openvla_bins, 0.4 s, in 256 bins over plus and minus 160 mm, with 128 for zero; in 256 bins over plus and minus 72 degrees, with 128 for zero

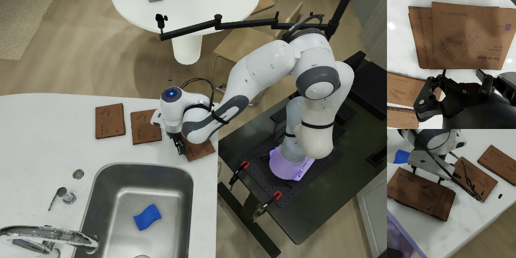R -74 73 1186, -1 55 84, 45 75 -48, 88. Camera 1039, 1 -55 -84

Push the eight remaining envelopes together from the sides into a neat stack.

129 120 107 128 124 123 254
